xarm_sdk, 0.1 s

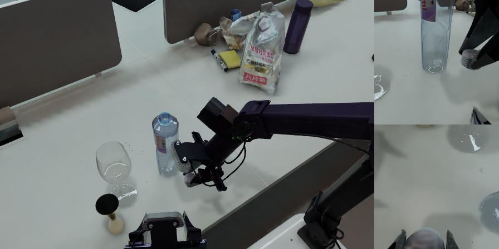R 260 -95 96, 13 60 -79, 97 -24 -2, 30. L 206 5 95, 86 -47 -20, -48 -88 0, 81. Camera -74 127 768, 55 -35 -76, -54 -84 0
right.set_servo_cartesian([260.0, -95.5, 96.0, -178.7, -38.2, 75.6])
right.set_gripper_position(291)
left.set_servo_cartesian([205.6, 4.9, 94.5, 179.8, -78.6, -28.4])
left.set_gripper_position(786)

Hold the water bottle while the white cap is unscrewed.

right.set_servo_cartesian([264.6, -94.3, 65.1, -180.6, -38.6, 73.7])
right.set_gripper_position(0)
left.set_servo_cartesian([206.9, 6.8, 93.3, 178.7, -78.5, -27.0])
left.set_gripper_position(797)
